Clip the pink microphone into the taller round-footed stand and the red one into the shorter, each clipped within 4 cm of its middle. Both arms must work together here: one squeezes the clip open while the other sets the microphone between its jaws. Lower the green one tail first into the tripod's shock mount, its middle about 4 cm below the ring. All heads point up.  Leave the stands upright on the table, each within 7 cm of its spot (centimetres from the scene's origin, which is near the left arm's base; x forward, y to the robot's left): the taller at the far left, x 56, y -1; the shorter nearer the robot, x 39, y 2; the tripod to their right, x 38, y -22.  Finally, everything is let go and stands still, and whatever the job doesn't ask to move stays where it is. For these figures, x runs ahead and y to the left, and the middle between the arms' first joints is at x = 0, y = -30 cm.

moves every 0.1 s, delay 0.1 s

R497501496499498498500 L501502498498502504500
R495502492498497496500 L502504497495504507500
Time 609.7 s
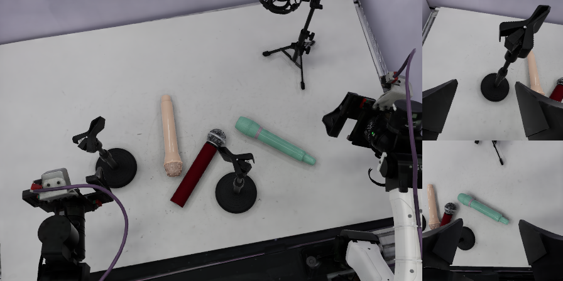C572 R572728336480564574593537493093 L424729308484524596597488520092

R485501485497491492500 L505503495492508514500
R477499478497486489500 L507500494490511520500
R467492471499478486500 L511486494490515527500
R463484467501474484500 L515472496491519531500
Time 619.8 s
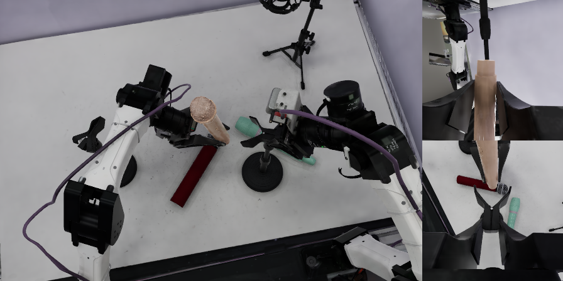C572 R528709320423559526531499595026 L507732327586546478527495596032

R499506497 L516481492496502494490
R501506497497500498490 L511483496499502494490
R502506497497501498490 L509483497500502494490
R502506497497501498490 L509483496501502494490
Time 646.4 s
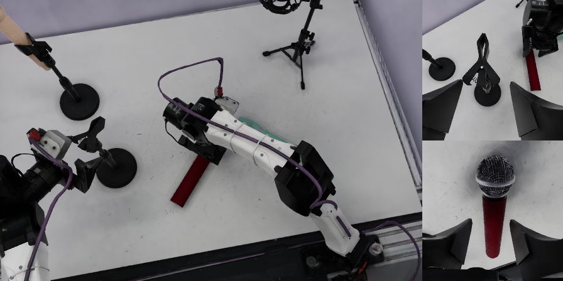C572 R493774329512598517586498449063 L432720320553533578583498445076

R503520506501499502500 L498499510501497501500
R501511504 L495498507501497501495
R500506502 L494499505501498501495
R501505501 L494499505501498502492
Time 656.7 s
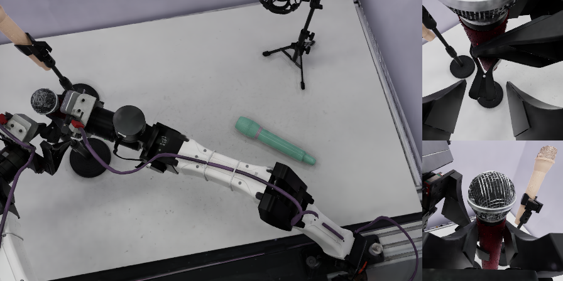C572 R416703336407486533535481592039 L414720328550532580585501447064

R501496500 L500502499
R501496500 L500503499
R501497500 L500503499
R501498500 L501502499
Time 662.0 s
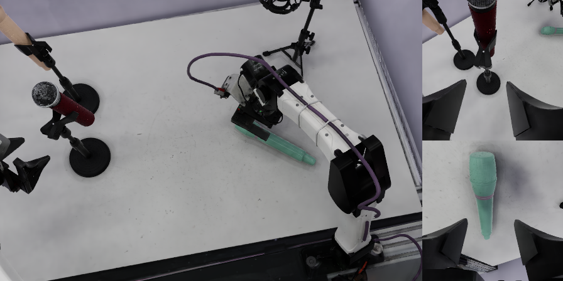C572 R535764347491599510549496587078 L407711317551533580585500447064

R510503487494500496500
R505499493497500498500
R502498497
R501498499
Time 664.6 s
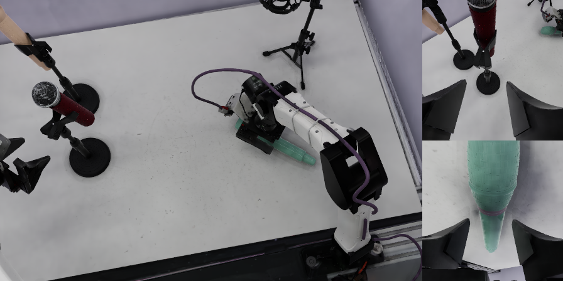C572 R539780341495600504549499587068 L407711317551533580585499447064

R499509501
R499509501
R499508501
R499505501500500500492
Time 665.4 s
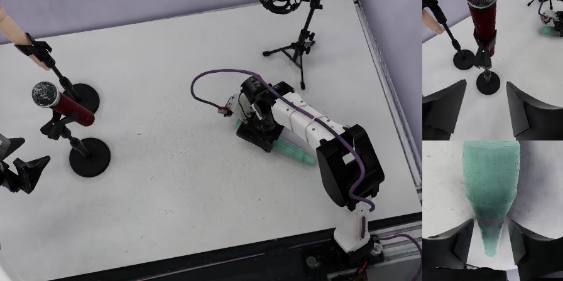C572 R538782342496600503549499587058 L407711317551533580585499447064

hold
R500498500500500500493
R500498500500500500493
R500498500500500500460
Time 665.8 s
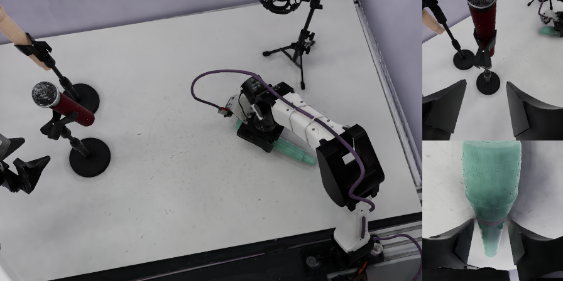C572 R539783341496600503549499587054 L407711317551533580585499447064

R500498500500500500460
R500498500500500500460
R500499500500500500467
R501499499500500500467
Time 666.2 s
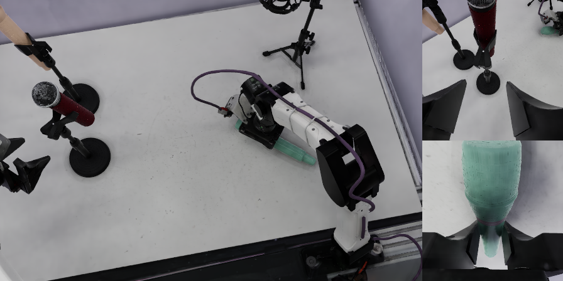C572 R539783341496600503549499587034 L407711317551533580585499447064

R501499498499500499467
R503492496
R504486494498500498490
R501473492497501499490
R498460490497501500490
R478455484498500501490
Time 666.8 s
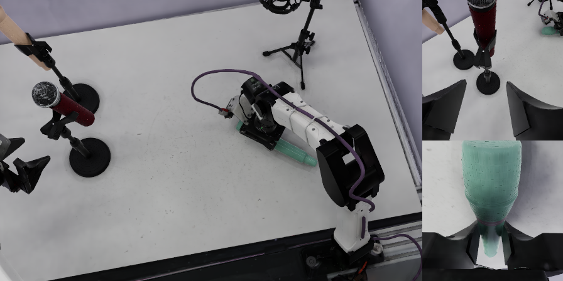C572 R539781340497600500549501587034 L407711317551533580585499447064

R460455477499500502490
R441465466499497501490
R432475458499495500490
R431485455500495499490
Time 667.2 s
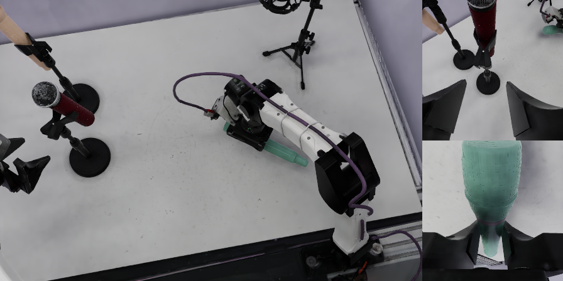C572 R528771335497600501544500590034 L407711317551533580585499447064

R432494456501496499490
R434505456502496500490
R434510456503496501490
R445515464502497503490
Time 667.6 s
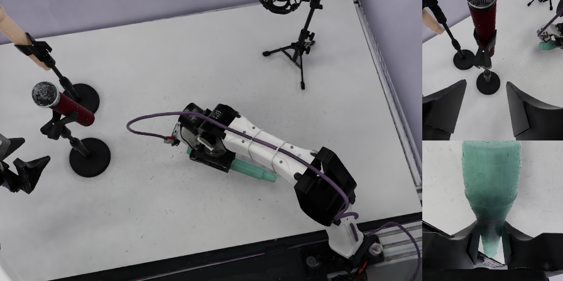C572 R506769320496600502534500594034 L407711317551533580585499447064

R452519473502498505490
R470523488502500504490
R482525499501502504490
R491524503501503502490
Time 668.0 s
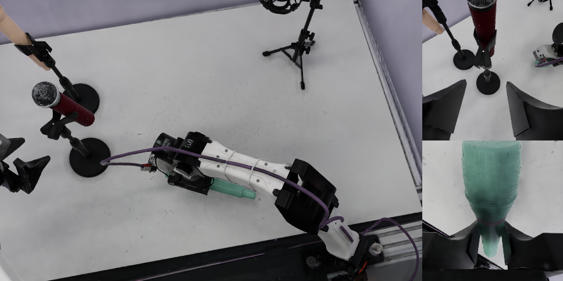C572 R494774310494600503528499596034 L407711317551533580585499447064

R497525501
R500521500499502499490
R501517499499502498490
R500512500499502498539
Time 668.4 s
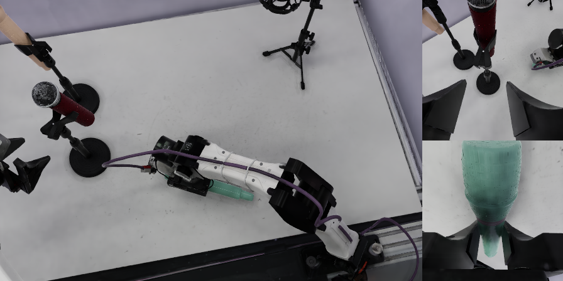C572 R493779310494600503528499596034 L407711317551533580585499447064

R500509500499502499539
R499507500499502499537
R499506500
R499506500
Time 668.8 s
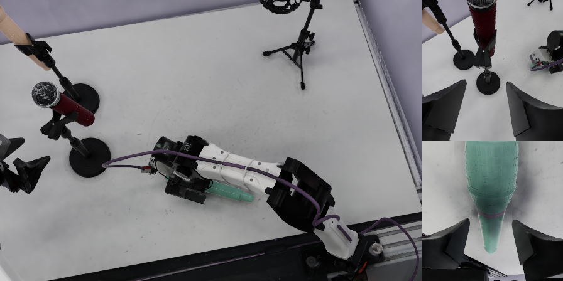C572 R494780310495600502528499596071 L407711317551533580585499447064

R499506500
R499506500
R498503501
R498500501
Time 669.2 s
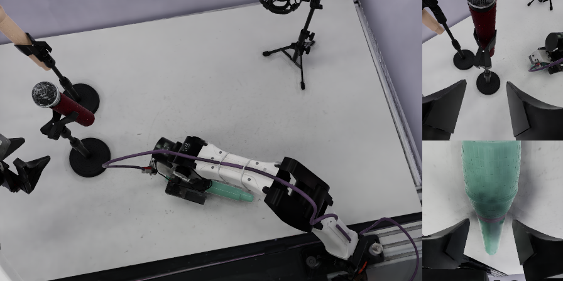C572 R494782310496600501529500596071 L407711317551533580585499447064

R497498502
R497498502
R498498502
R498498502
R498498502
R498498501
R498498501
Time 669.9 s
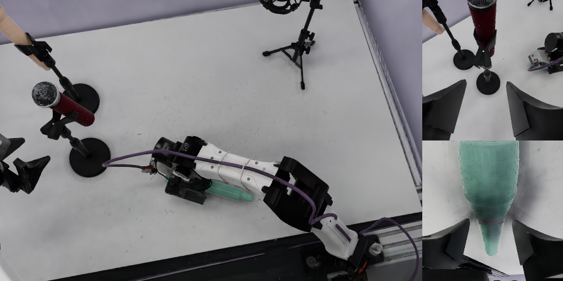C572 R494782310496600502530500595071 L407711317551533580585499447064

hold
hold
hold
hold
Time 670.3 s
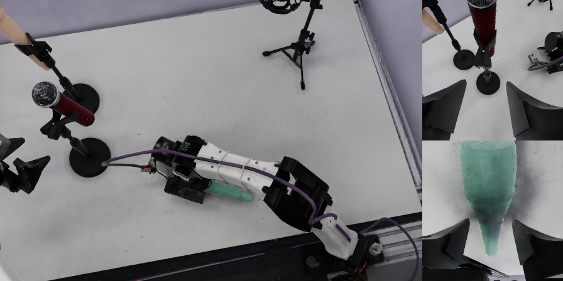C572 R493782310495600502530500595071 L407711317551533580585499447064

R504495498500500499500 L500503496496497500500
R508489496499500497500 L501507492491494500500
R509477495499500497500 L507510484483489499500
R509465495499500497500 L514513476475485498500
R508456500501500499500 L527515467469484498500
R507449504503501501500 L540517462465485497500
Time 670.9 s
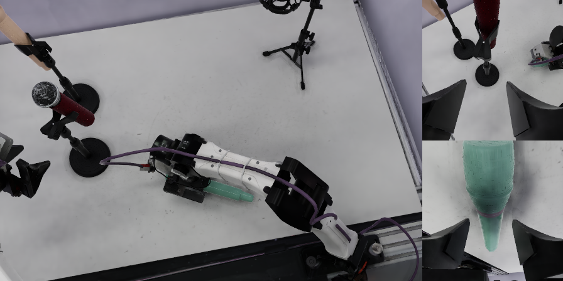C572 R493778311496600502530500595071 L408713313542543580589495455064

R511445523509505506484 L552519462464489497512
R515441542515510510484 L557520464465492497512
R522446560521515513488 L558521471465492495509
R526451570525518515500 L556522477466490494500
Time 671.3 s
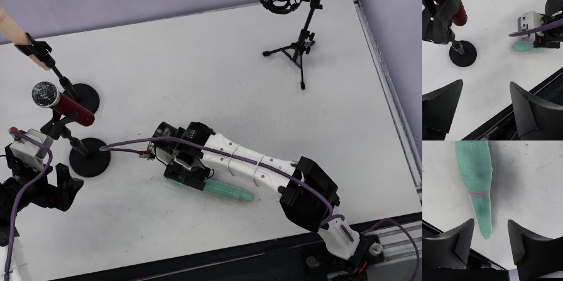C572 R494766318491599509535495593056 L425717303540565565591482462075

R528462571527520515500 L548523484466485493500
R529471568527520514500 L542523491467481493500
R528476566527520514500 L535525497468476494500
R526475566528521515500 L532525501469473496500
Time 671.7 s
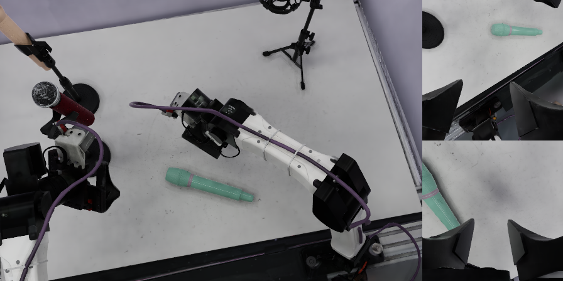C572 R504757338483593533554481582056 L442724298542579545591467474075

R527472565529521516500 L530525505471471498500
R527467564530521517500 L529526507472470500500
R529464561531521518500 L527528511473469502500
R530462559531521518500 L526527514475468504500
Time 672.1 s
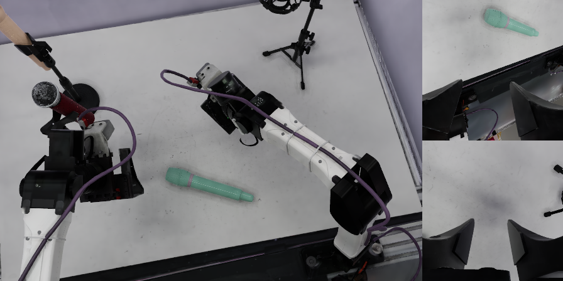C572 R514753355482581555572472564056 L452733299536589528592461505075

R531460556532521519500 L525526517479466505500
R532458554532521519500 L524523520482465506500
R534457550533520520500 L522521523486463508500
R535454548533520521500 L520521525487463509500
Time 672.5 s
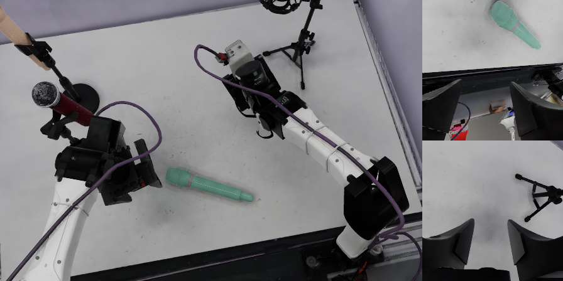C572 R524748370485564576586470542056 L460743301526596513587471539075

R536451543534518521500 L519522527489462510500
R537448540534518522500 L518523527491461510500
R537446535535516522500 L518524527493461511500
R538444531535515522500 L517524527495461511500
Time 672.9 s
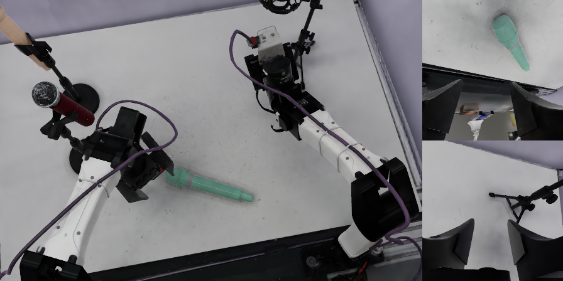C572 R536743383492542590595477519056 L466751306516599505572485568075

R538445526535513521500 L517524527497462512500
R539445521534511520500 L517524527498463512500
R534452515530509517500 L515522524499468512500
R530458510526507514500 L513519521500473511500
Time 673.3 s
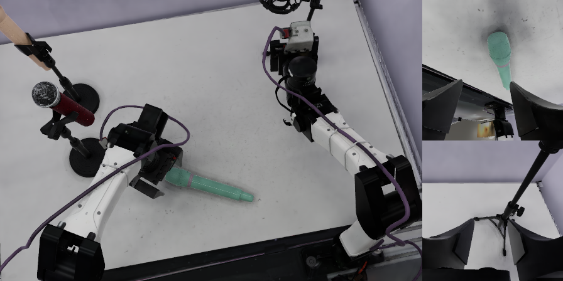C572 R548735392501519598599489501056 L472760311505600501547497588075

R520470504519504510500 L509513516501481509500
R513482500513502507500 L506508511501488507500
R506489498509501504500 L504502508502494505500
R503492497506500503500 L502499507502497505500
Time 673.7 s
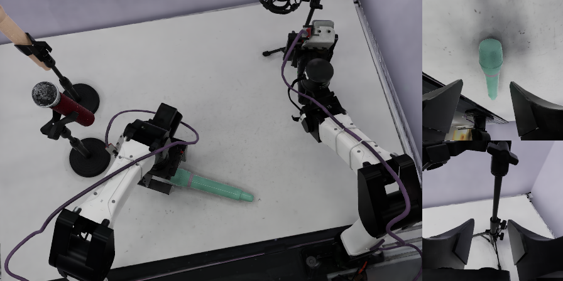C572 R555729395506505600600498494056 L475765315500600499532501595075

R501494497505499503500 L501498505502498504500
R500496496504499502500 L501498505502499504500
R500496496504499502500 L501499503501499504500
R500497496504499502500 L501499503501499504500
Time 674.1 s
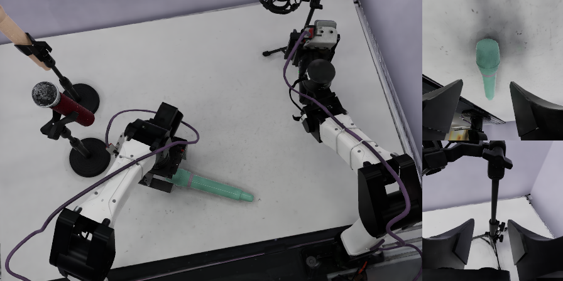C572 R556728395507503600600499494056 L475765316499600501530500595075

R500496497503499501500 L501499503501500504500
R499494498503500501500 L499500500500500503500
R500493499 L497500498
R500494499 L497500497
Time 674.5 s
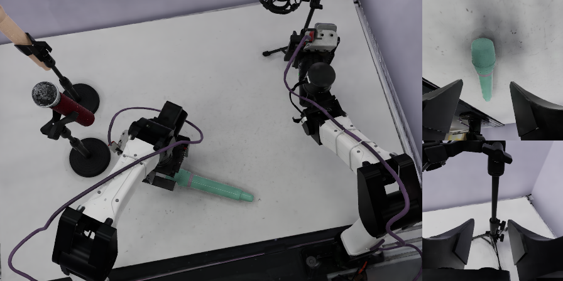C572 R556729394506501600600500494056 L476765317497600503530498595075

R500497498 L498500497
R500498498
R500498498
R501498499
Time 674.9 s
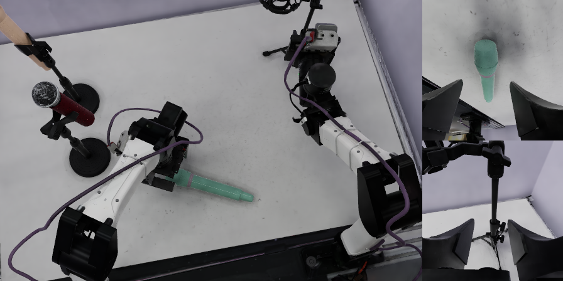C572 R556728394506500600600500494056 L475765316496600502530500596075

R501498499
hold
hold
R500502500
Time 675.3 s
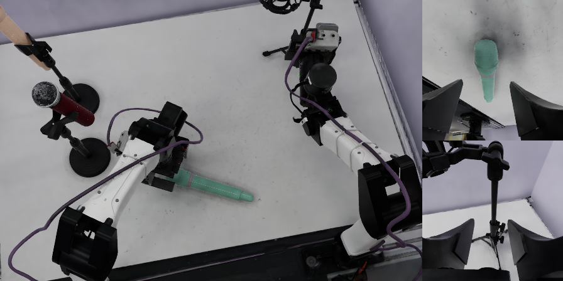C572 R556727394506499600600501494056 L475765316496600502530500596075

R500502500
R500502500
R501502500
R501502506 L502504503501499499500
R501502511499499499500 L504509506503499498500
R501500523 L505520507504498498500
R502498535 L505531505503498498500
R502497538499499498500 L503539500
R500502532499499498500 L503541499500498499500
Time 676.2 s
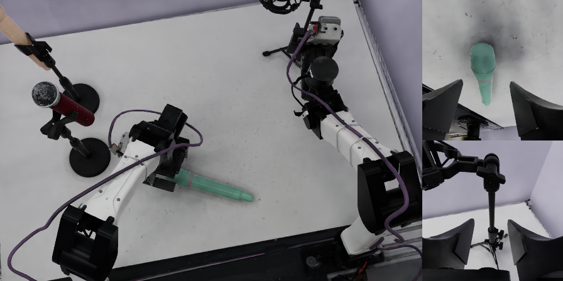C572 R558724400507497600600501493056 L475770317496600503528498596075

R498506520498498498495 L502536497499498500500
R496507513498498498495 L503529496
R496506510498498498487 L502519495499499500500
R497505509499499498490 L502512495
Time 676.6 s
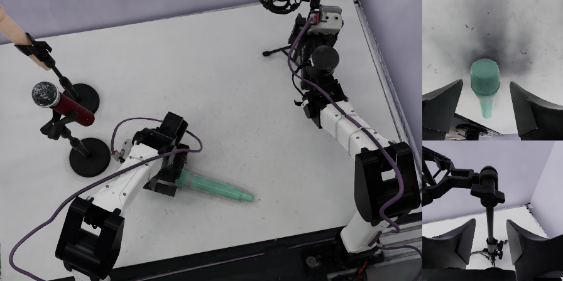C572 R558725403507498600600501493049 L475779316496600502527499596075

R497505509499499498484 L502507497499500500495
R497505509499499498490 L502507496499500500495
R498505508499499498493 L501507495498500500495
R498503504 L501507496
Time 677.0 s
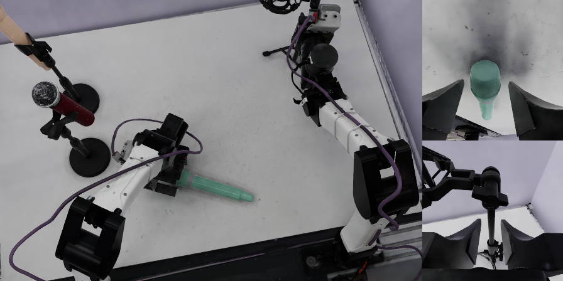C572 R557725405507498600600501493034 L475779316496600502527499596071

L501507495
L501507496
R500499500500500500492 L501505496
R500499500500500500492 L502503498
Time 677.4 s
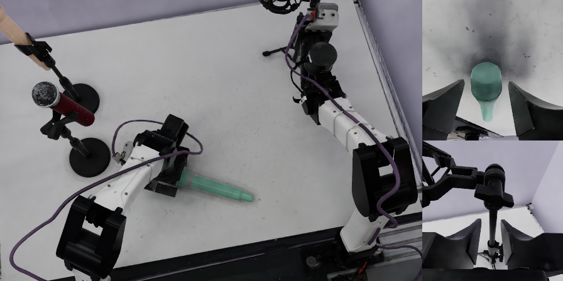C572 R557726405506499600600499494033 L475780315496600501527500596070

R500500500500500500494
hold
hold
hold
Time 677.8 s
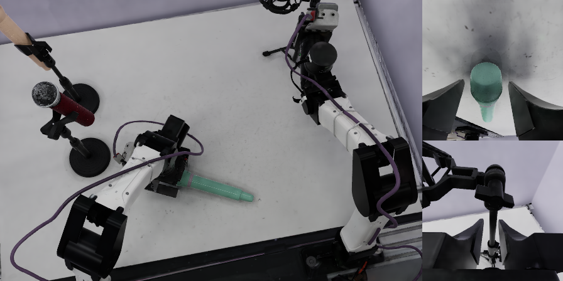C572 R557726405506499600600499494027 L476781315496600501527500596070

R501499500500500500473 L499500500500500501492
R501499500500500500473 L499500500500500501492
R500499500500500500483 L499500500500500501460
R500500500500500500491 L499500500500500501460
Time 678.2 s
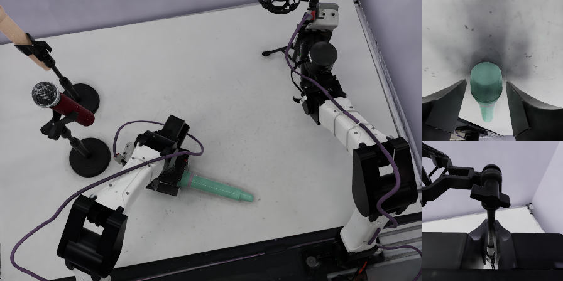C572 R557726406506499600600499494010 L476781315496600501527500596058

R500500500500500500491 L499500500500500500460
R500500501500500500491 L499500500500500500460
L499500499500500501460
R500499501 L498500498499500501460
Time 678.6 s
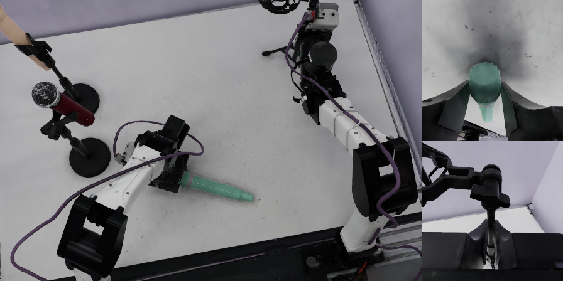C572 R557726406506499600600499494010 L476781315496600501527500596046

R500484500503500502491 L499494496
R500469500507500503491 L499487494498500500490
R498451499509499504491 L499474493
R495434498511497505490 L499461492497500500490
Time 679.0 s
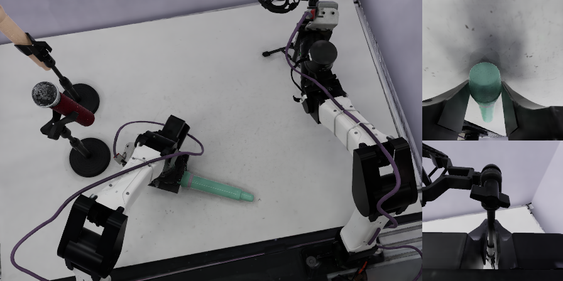C572 R557726406506500600600499494010 L476781314496600500527501596046

R475431492513490505490 L498460484496499501490
R456431486514484507490 L497462477496498502490
R438437477514478506490 L495467465495498504490
R423442471514473506490 L493472458494498505490
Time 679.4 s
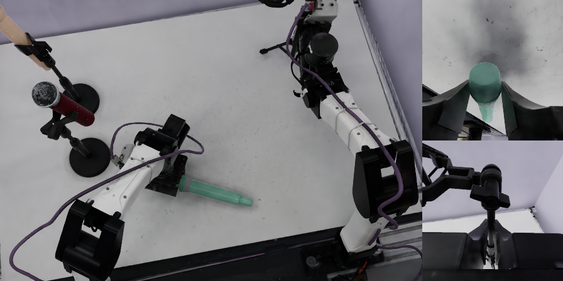C572 R553721406500501600600498500010 L475775310493600494526507596046

R417444466514471506490 L491474454494499507490
R419445463514471507490 L489475453494499508490
R425447459513472507490 L490471456496500507490
R429449457513473508490 L491469459498500506490
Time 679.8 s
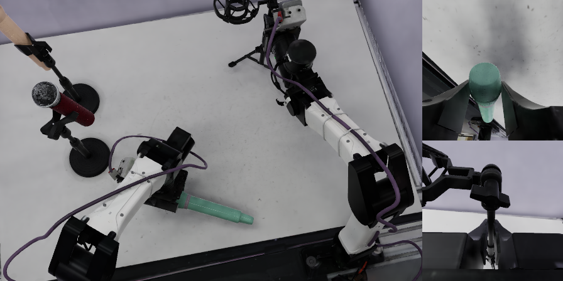C572 R528720400473501596596499527010 L474769298488599489526514596046

R431451453512473508490 L491464462500500504490
R432453450511472508490 L492461466501500502490
R434454447511472508490 L493456470502501499490
R436454444510472508490 L493452473504502497490
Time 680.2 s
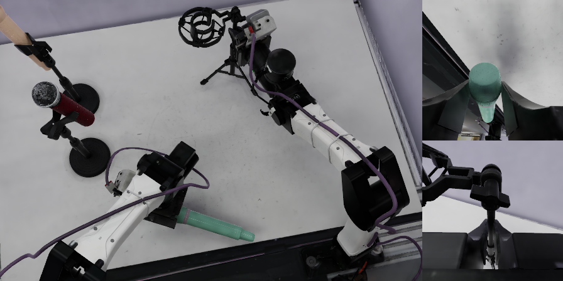C572 R507719389449500586586499551010 L474760288486598490527514595046

R438454442510472508490 L496442479508505492490
R440454439509472509490 L501432486513508487490
R442453437509472509490 L505421497520512482490
R444452436509473509490 L507417503525517480490
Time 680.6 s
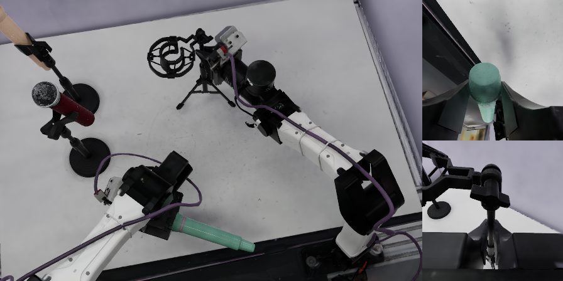C572 R488719375428501569569499572010 L473745283492600499531503595046

R446452434509473510490 L506419509528520481490
R448452434509473510490 L504423514530522483490
R453455436509475511490 L502426520532522487490
R457459439508476511490 L501427526534522489490
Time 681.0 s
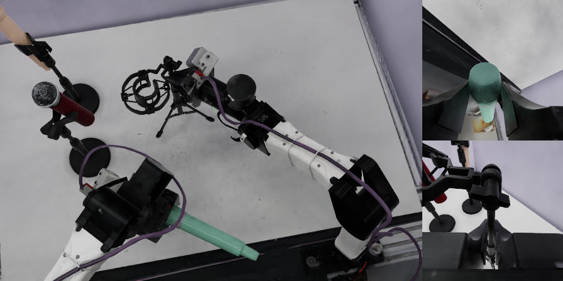C572 R471718358413500548548499587010 L475723285511597524544474586046

R468467452508482511490 L501425531538521491490
R477472466508487512490 L500423533540521493490
R487480482507493512490 L499422534542521496490
R494488492506497511490 L497419534544520498490
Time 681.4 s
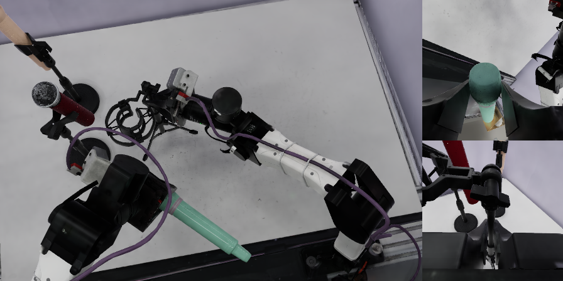C572 R462717345405499532532498595010 L474707292523586546555449567046

R497495495505499510490 L495418534545519501490
R499501494503499508490 L493416532546518504490
R499508493501499504490 L492414531547516507490
R499511493499499501490 L491414530548515509490
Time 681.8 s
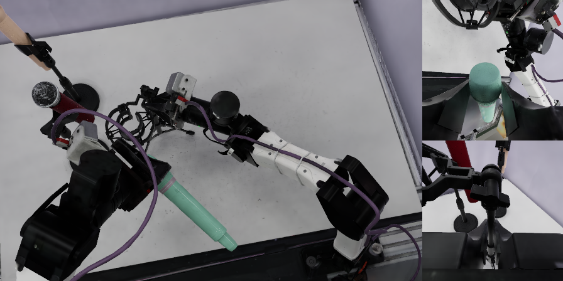C572 R461722345405498531531498595010 L472690300531568567564433538046

R500510493498499501490 L489416529547513512490
R500512493498499500490 L487416528547512514490
R500507493 L486416526547510517490
R499503494 L485417525547509519490
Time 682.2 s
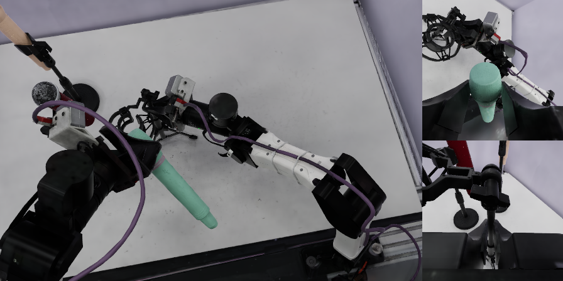C572 R461726345405501531531499595010 L469674307533546582575434508046

R499503494 L484419523546507522490
R499503493 L482420521545506523490
R499503494 L481424519544504526490
R499503494 L481428517542503527490
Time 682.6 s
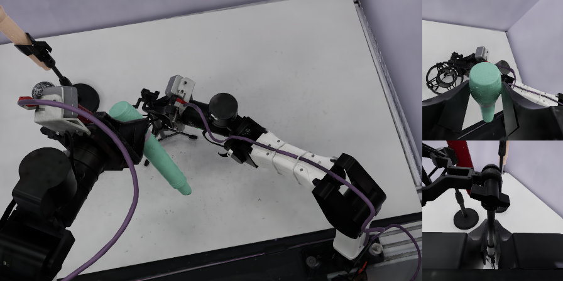C572 R461726345405501531531499595010 L465661314532526591586451484046

R499503494 L482434514538502527490
R499503494 L482437513536501526490
R499503495 L483444510531500522490
R499503496 L485450507527500519490
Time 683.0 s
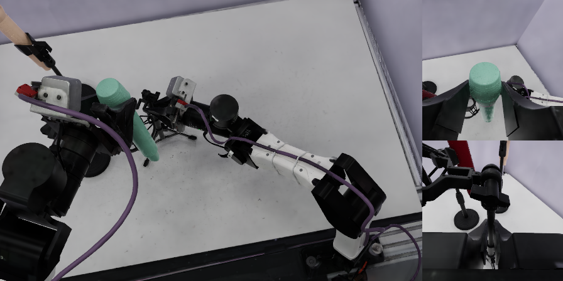C572 R461726344405499531531500595010 L461652321530512595594482472046

R500502497 L488455503523500514490
R500502499 L490459501520500510490
R501503499 L492462498517500505490
R501502499 L493463497516500503490
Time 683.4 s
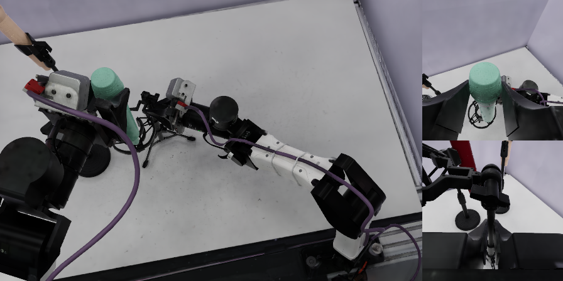C572 R460726343405499531531500595010 L460650323530509595595494470046

R501503499 L492463497516499502490
R501502499 L492463497515499501490
R501502499 L492463497515499501490
R501502499 L491463497515498501490
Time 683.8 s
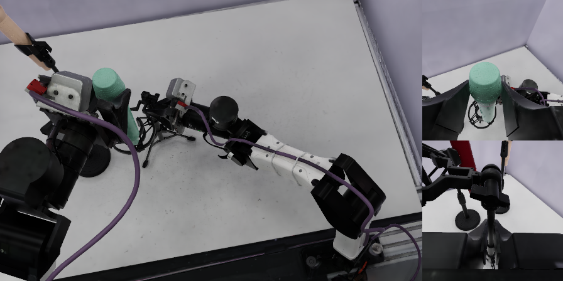C572 R460726343405499531531500595010 L460650323531509595595495469046

R501502499 L493466496514499501490
R501502499 L497474496511500499490
R501502499 L499482497507500499490
R500502499 L500489497504500498490
